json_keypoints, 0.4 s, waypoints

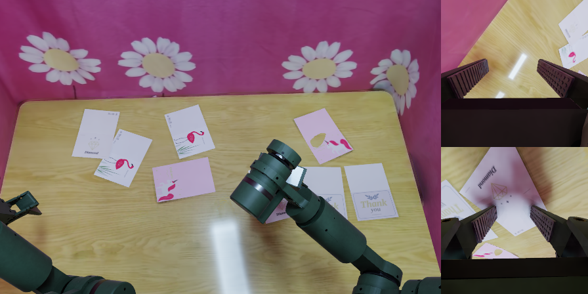R 405 -131 14, 21 -12 -97, 47 88 0, 61. L 339 426 100, 26 0 -97, 58 -80 16, 85. Camera 54 36 929, 46 -4 -89, -10 -100 0
{"right": {"points": [379.4, -117.2, 130.0, 386.0, -166.8, 13.7, 424.2, -95.5, 13.5]}, "left": {"points": [307.6, 426.7, 215.4, 369.2, 384.1, 107.9, 308.1, 468.1, 91.1]}}

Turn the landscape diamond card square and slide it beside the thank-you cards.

{"right": {"points": [365.4, -122.4, 129.6, 365.6, -173.5, 13.8, 413.7, -109.1, 13.3]}}
